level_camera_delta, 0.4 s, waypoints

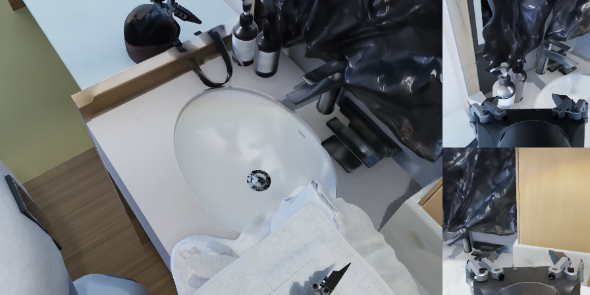R 195 541 131, 62 30 73, 76 1 -65, 90. L -42 637 741, 83 55 -13, -6 -14 -99, 90. Camera 821, 0 85 53, 100 0 0

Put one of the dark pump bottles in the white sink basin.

L558555533517497522500
